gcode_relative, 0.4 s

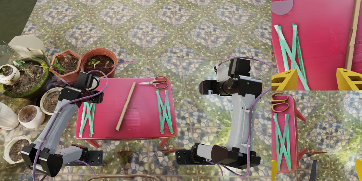R 275 -355 313, 44 1 -90, -1 -100 -1, 93. L 288 229 221, 43 -9 -90, -16 -99 2, 45. Camera -92 9 995, 47 1 -88, -1 -100 -1

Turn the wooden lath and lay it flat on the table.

T2 G91 G1 X8.5 Y-44.3 Z-39.0 A0.0 B0.8 C-2.9 S44.2
